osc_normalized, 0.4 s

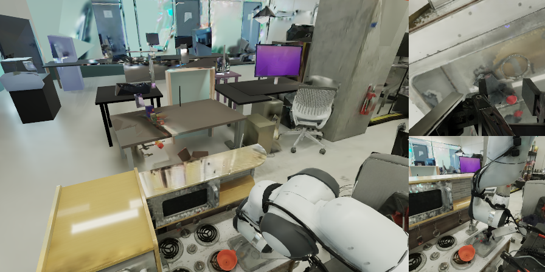R 549 -38 17, 21 -10 -97, 35 94 -2, 42. Camera 37 474 991, 82 -32 -47, -36 -93 0

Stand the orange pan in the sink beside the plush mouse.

[0.014, 0.305, 0.202, 0.061, 0.089, -0.517, 0.03]
